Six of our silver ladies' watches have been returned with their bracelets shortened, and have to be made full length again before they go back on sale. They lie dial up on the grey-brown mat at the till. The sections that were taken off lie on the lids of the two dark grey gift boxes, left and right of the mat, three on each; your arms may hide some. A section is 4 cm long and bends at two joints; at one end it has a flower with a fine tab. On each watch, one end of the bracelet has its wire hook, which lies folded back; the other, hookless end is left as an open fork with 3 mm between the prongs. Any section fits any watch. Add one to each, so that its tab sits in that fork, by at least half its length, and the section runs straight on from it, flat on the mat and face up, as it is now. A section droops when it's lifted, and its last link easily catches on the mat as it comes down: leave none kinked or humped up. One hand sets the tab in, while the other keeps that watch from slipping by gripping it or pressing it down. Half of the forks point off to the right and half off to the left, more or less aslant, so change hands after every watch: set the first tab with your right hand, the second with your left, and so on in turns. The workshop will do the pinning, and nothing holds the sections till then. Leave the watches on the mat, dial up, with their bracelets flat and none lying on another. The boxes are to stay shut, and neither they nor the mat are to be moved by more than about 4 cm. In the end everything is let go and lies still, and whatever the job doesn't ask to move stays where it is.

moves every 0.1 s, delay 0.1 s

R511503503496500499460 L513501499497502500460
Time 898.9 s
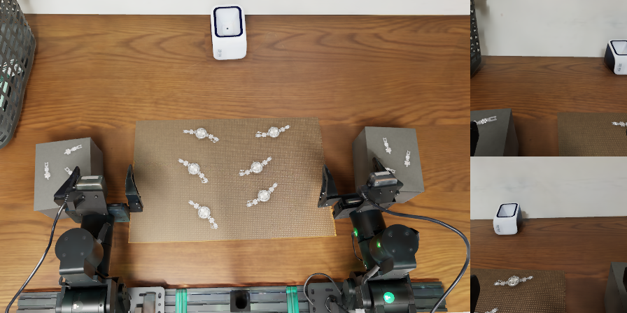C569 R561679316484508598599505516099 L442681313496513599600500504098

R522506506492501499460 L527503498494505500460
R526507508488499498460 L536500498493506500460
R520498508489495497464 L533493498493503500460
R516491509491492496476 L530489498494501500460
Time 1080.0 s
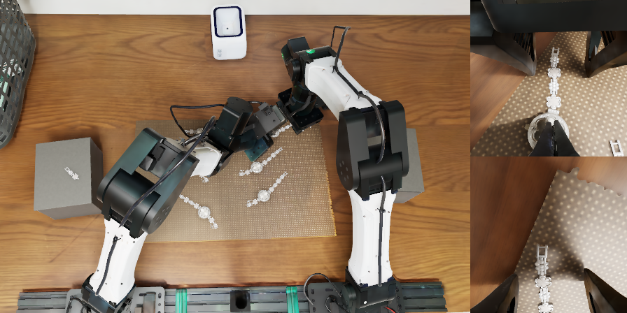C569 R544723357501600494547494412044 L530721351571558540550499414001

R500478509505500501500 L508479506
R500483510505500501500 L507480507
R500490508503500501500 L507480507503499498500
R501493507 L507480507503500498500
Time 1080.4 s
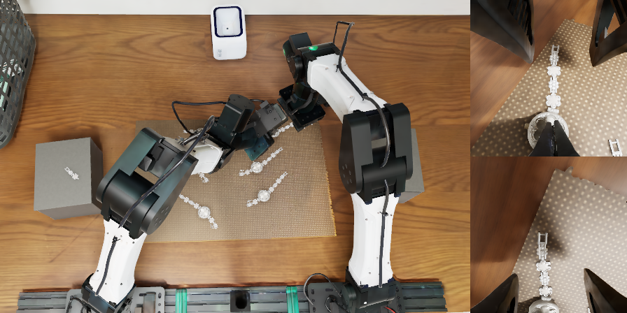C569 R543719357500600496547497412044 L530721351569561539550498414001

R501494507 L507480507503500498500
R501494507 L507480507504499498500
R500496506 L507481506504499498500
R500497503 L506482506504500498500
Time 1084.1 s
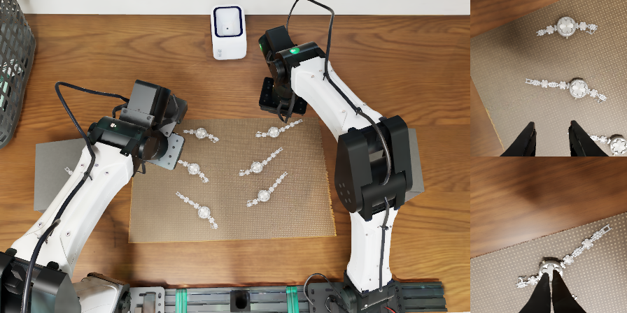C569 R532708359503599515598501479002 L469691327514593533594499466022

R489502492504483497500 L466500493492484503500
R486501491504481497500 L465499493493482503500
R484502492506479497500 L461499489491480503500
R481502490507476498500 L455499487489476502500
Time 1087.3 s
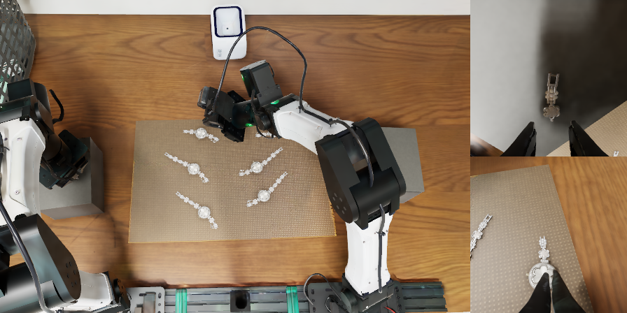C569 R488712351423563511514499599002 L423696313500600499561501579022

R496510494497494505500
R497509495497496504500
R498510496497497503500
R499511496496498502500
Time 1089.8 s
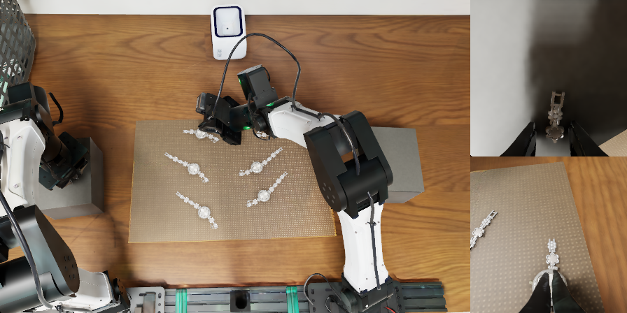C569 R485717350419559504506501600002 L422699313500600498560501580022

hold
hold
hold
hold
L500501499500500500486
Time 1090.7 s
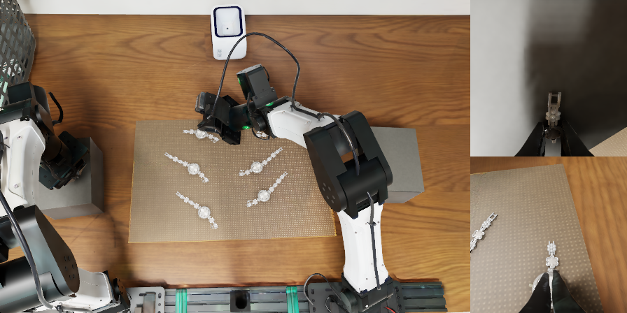C569 R485717351419559504506501600002 L422699314500600499560500580012

L500501497
L500499498499500500505
L500496498
L500494498
L500492500
L498489501
L497486503
L496486506
L495486509503500501500
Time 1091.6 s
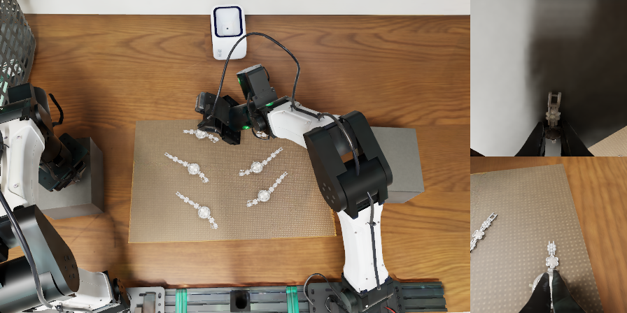C569 R485717351419559504506501600002 L422699313501600497560502580011

L496488508503500501500
L496488508503500501500
L496488508503500501500
L496488508503500501500
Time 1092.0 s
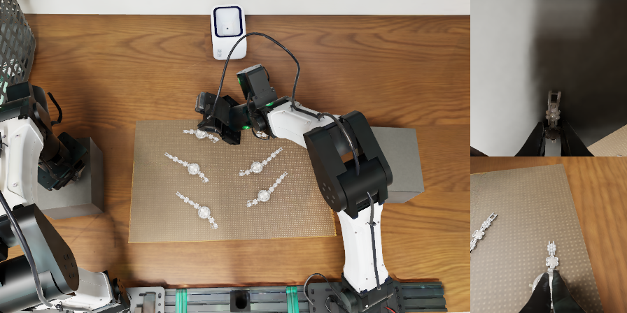C569 R485717351419559504506501600002 L422698313501600497560502580011

L497491506503500501500
L499495502
L500497501
L500497501
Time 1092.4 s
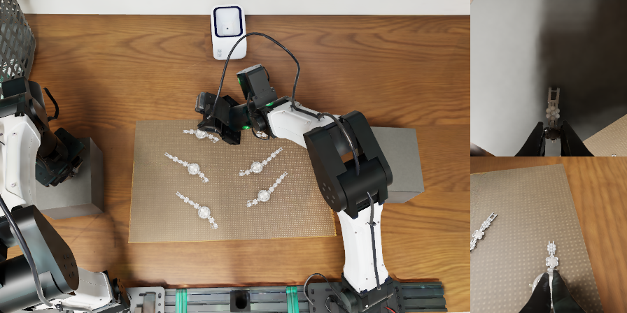C569 R485717351419559505507501600002 L421696314501600499560501580011

L500498501
hold
hold
hold
R500502499 L501487501
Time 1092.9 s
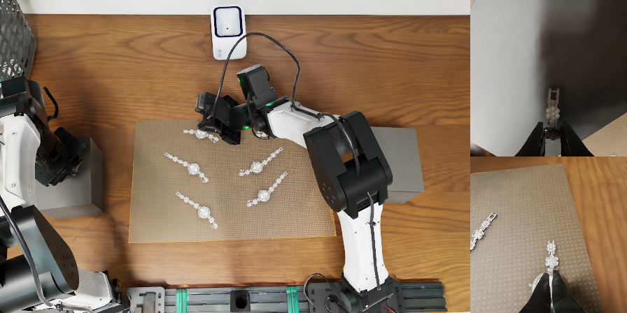C569 R485717351419559505507501600002 L421696314501600499560501580011

R500504498 L502476502
R501506498 L510477516501496501500
R502507498 L519486527501492502500
R503508497 L523495527499490501500
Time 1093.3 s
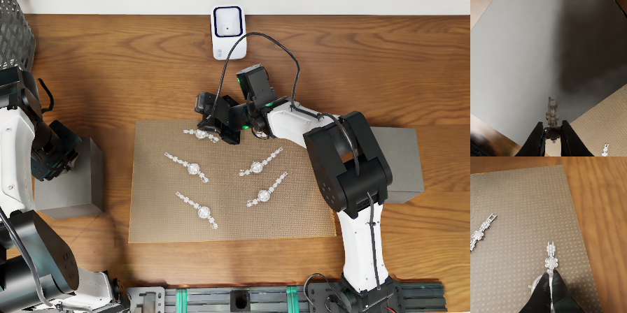C569 R485717351419559505506501600002 L422689317500600500559500581011

R504510497 L526504527496487501500
R505511496 L527506529495485501500
R505512496 L529507533495484502500
R506511495 L521507523496487502500
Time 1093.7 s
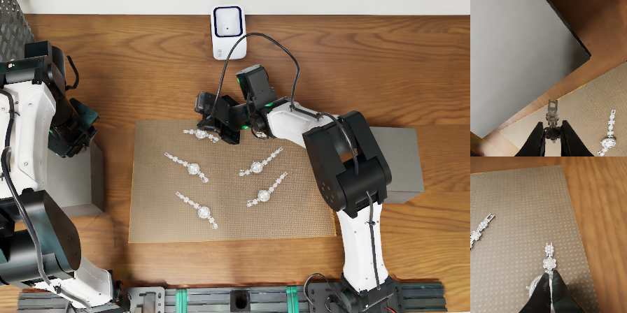C569 R484717351419558505506500600002 L430687327500600498552501585011

R507512495 L520513521496486502500
R507512495 L521517523496485502500
R507514494 L525523527496485502500
R508515493 L526529526495484503500
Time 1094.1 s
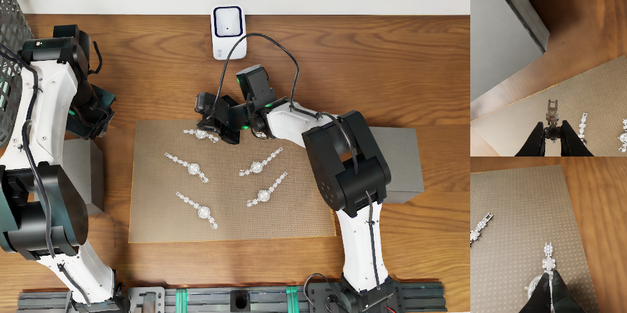C569 R484718351419558505506500600002 L437690335500600496542504591011

R508515493 L525531525496484503500
R508514493 L523532524496484503500
R507512494 L523533525496484503500
R507511494 L523534526497484503500
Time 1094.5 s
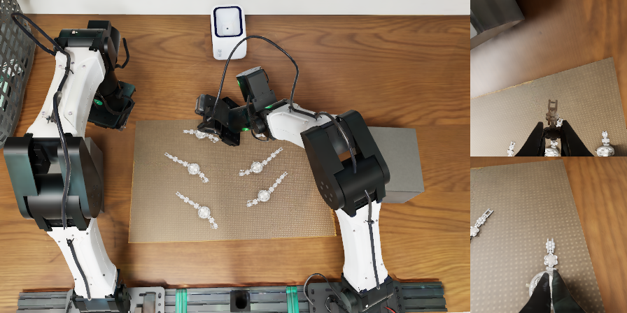C569 R485719351419558505506500600002 L444698343500600491530509595011

R507510495 L523534525497485502500
R507510495 L523534520497486502500
R507510495 L523534517498488502500
R506508496 L524533509498491502500
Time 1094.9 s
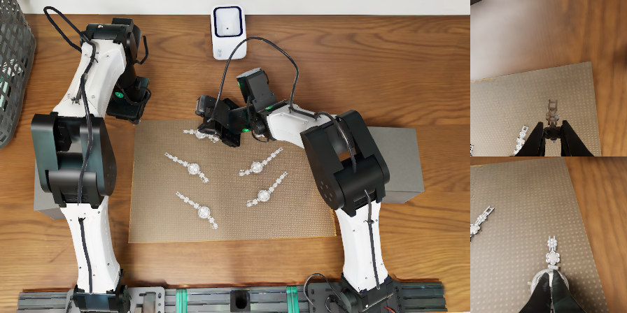C569 R485720350419559505506501600002 L450707351499599488517512598011

R505505498 L523532504498494501500
R505505498 L523528499499496501500
R504505498 L522526495498497501500
R503505499 L522525490496498501500
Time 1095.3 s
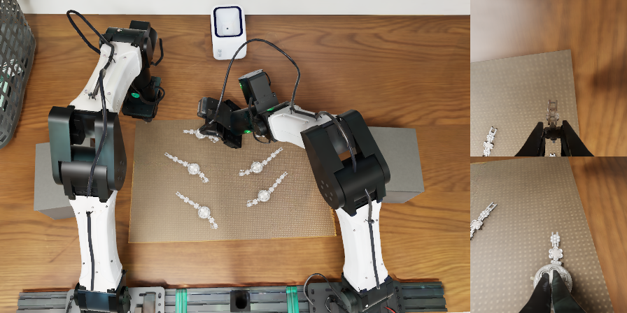C569 R486721350418558504505501600002 L456713355499600491513509599011

R502505499 L521523489496498501500
R502504499 L519523489497498501500
R502504499 L518523488497498501500
R502504499 L518521488498499500500
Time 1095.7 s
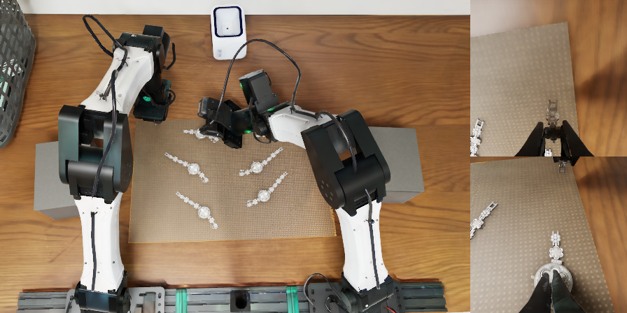C569 R486721350418558504505501600002 L461716355499600493512507599011

R502504499 L518518489
R502504499 L517514489499499500500
R502504499 L516512491
R502504499 L515510491500498500500
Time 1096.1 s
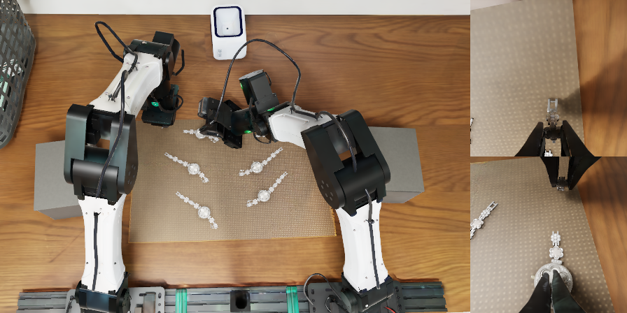C569 R486721350418558504505501600002 L465719355499600494513506599011

R502504499 L514508492501498500500
R502504499 L512507491
R502504499 L513504491501499500500
R502504499 L513505492
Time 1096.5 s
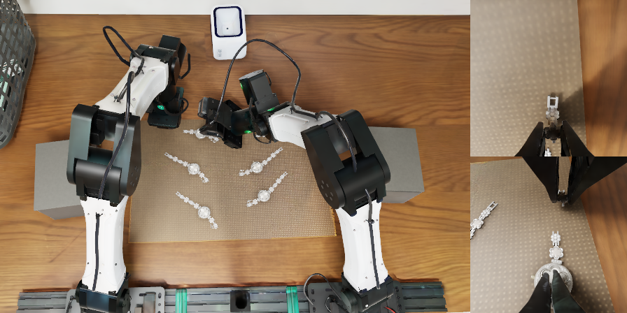C569 R486721350418557504505501600002 L468721354499600496512504599011

R502504500 L511504492501499500500
R502504499 L508503493
R502504499 L507501492
R502504499 L506499493
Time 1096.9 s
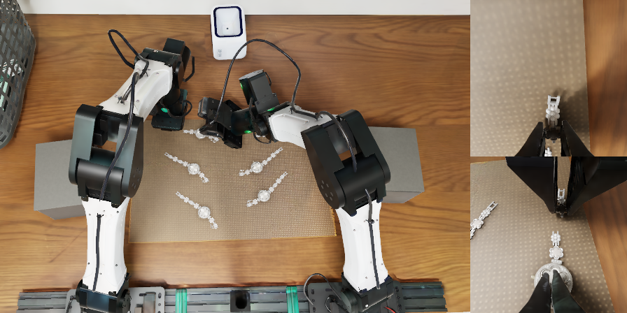C569 R486721350418557504505501600002 L469722354500600497512503599011

R502504499 L506499494
R502504499 L506499494
R502504499 L506499494
R502504499 L505499495
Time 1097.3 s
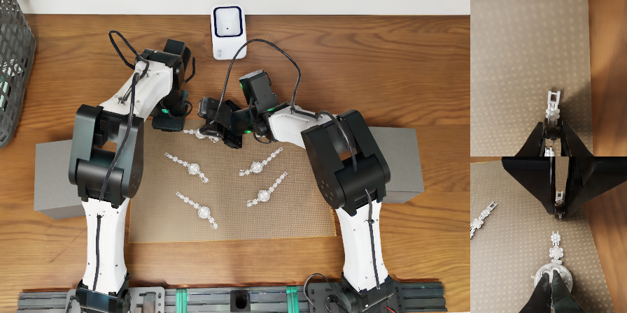C569 R486721350418557504505501600002 L470722353499600497512503599011

R502504499 L503499497
R502504499
R502504499
R502504499
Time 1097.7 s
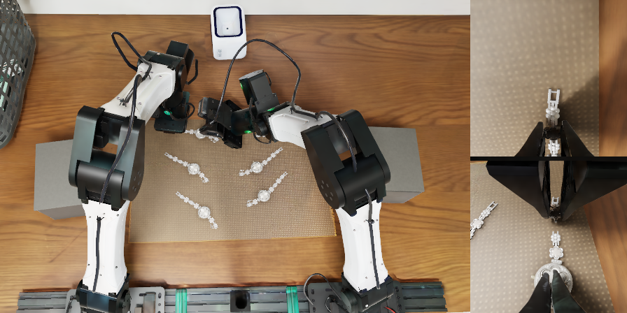C569 R486721350418557504505501600002 L471722352500600497511503599011

R502504500
R502504499
R502504499
R502504499
R502504499 L503501500
R502504499 L505502499
R502504499 L506503499
R502504499 L504503499
R502504499 L501503500
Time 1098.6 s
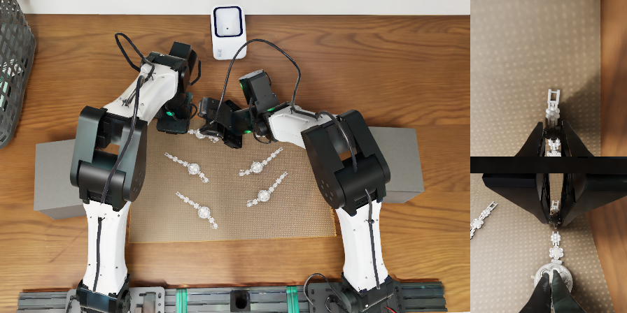C569 R486721350418557504505501600002 L472722352500600498512502599011

R502504499 L499503500
R502504500 L499503500
R502504499 L499503500
R502504499 L499503500
R502504500 L499503500
R502504499 L499503500
R502504499 L499503500
R502504499 L499503500
R502504499 L499503500
R502504500 L499503500
R502504499 L499503500
R502504499 L500503500
R502504499 L499503500
R502504499 L499502500
R502504499 L500502500
R502504499 L500502500
R502504499 L500502500
R502504499
R502504499
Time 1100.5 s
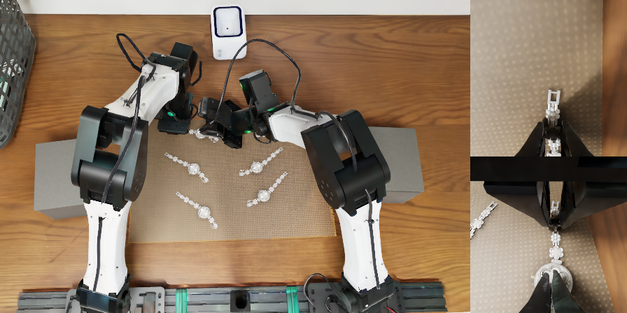C569 R486721350418557504505501600002 L473723352500600497511503599011

R502504499
R502504499
R502504499
R502504499 L500501500
R502504499 L501502499
R502504499 L501502500501500500500
R502504499 L501502499
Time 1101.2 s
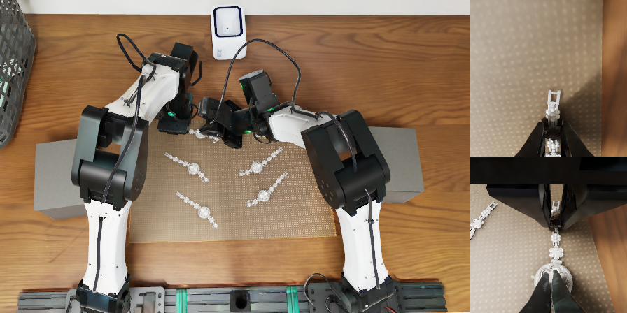C569 R486721350418557504505501600002 L473723352500600498511502599011

R502504499 L500502497
R502504499 L500502497
R502504499 L500502497
R502504499 L500502496
R502504499 L500502497
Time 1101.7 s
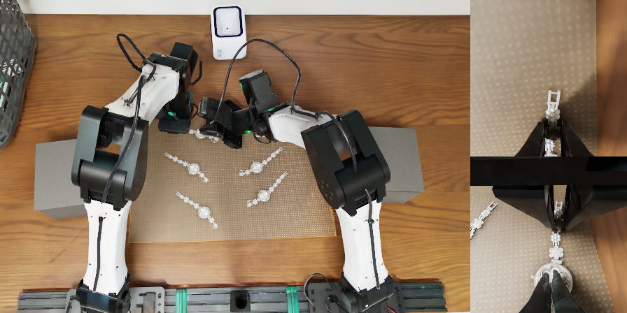C569 R486721350418557504505501600002 L473723353500600499511501599011

R502504500 L500501498
R502504499 L500501498
R502504499 L500501498
R502504500 L500500498
R502504500 L500500498
R502504499 L498499499
R502504500 L496498500
R502504500 L493497501
R502504500 L490496502
R502504500 L487494502498502500500
R502504500 L485493502497503500500
R502504500 L482492503497503500500
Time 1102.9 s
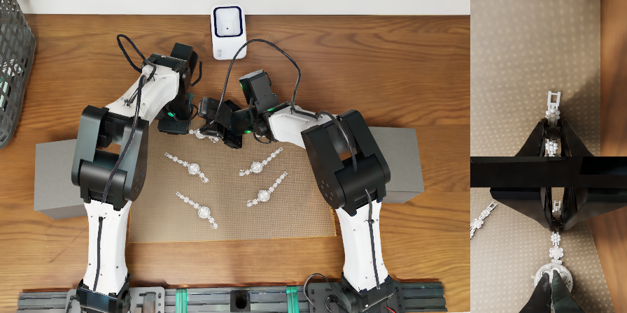C569 R486721350418557504505501600002 L472723352499600497512503599011

R502504500 L487492509
R502504499 L489491511501502499500
R502504499 L490491510500502500500
R502504499 L488490510499502500500
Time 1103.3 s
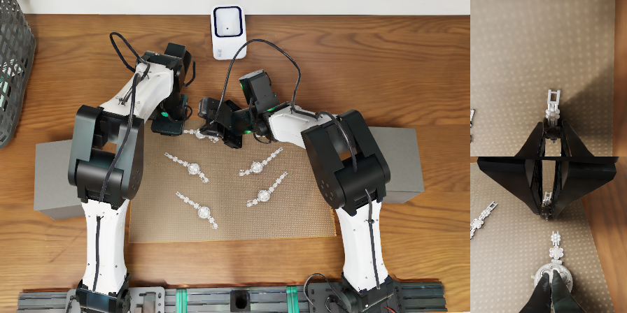C569 R486721350418557504505501600002 L469722350498600493513507599011

R502504499 L486491511
R502504499 L488492511
R502504500 L491493511
R502504500 L494494510
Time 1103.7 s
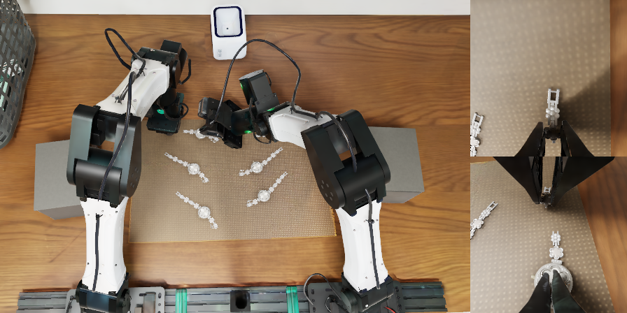C569 R486721350418557504505501600002 L467721350498600491514509599011

R502504500 L495494510
R502504500 L495494510
R502504499 L495494510
R502504499 L495495508
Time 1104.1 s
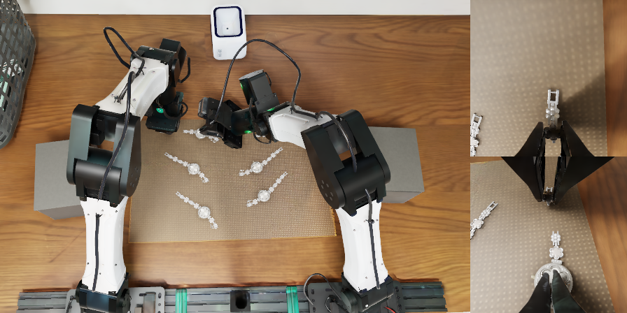C569 R486721350418557504505501600002 L466721351498600492515509599011

R502504500 L497498504
R502504500
R502504500
R502504500
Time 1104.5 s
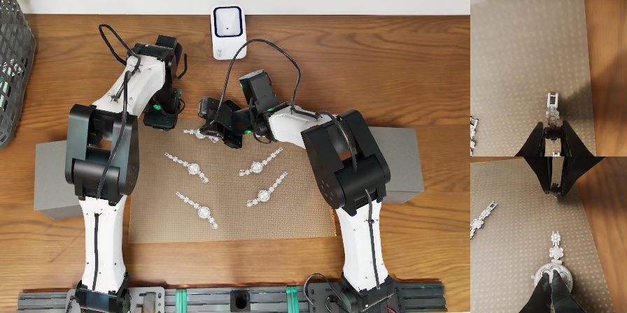C569 R486721350418557504505501600002 L465720353498600492515508599011

R502504499 L504502500
R502504500 L507505500501500499500
R502504500 L510506500502500499500
R502504499 L512506498503500499500
R502504500 L512506495
R502504499 L514505491501499499500
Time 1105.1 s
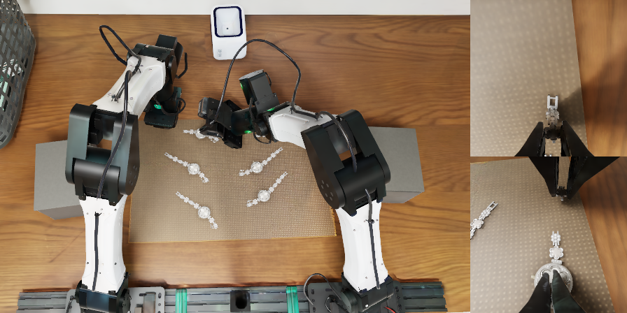C569 R486721350418557504505501600002 L466721354499600495515505599011

R502504499 L515505491
R501504499 L513502492502499499500
R501503499 L511499494
R501503499 L510497494
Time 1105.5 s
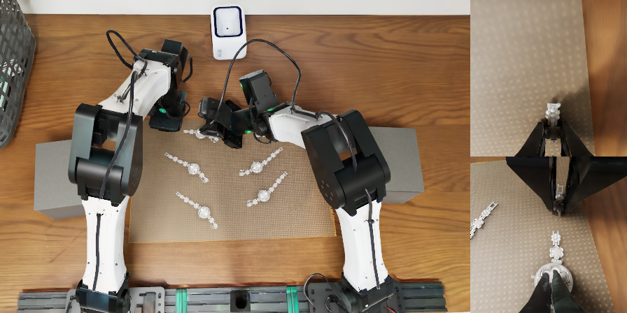C569 R486721350418557504505501600002 L468723353499600496516505599011

R501503499 L509495495
R501503499 L509495495
R501503499 L509495495
R501503499 L509495495
R501503499 L508495495
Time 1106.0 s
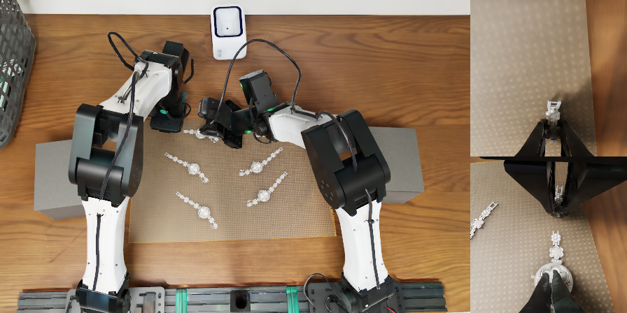C569 R486721350418557504505501600002 L469724353499600496515504599011

R501503499 L506495497
R501503499 L502495500
R501503499 L500496502
R501503499 L500497502
